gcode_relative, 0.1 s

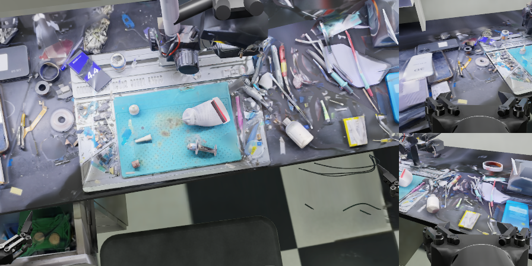R 301 -447 100, 75 32 -58, 38 -93 -1, 89. L 292 330 103, 78 -22 -58, -27 -96 0, 89. Camera 115 -22 1209, 25 -3 -97, -13 -99 0

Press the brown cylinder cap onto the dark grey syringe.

T1 G91 G1 X8.4 Y7.5 Z2.3 A1.3 B0.6 C0.8 S49.5
T2 G91 G1 X1.1 Y-3.6 Z0.2 A0.0 B0.0 C-1.4 S49.7
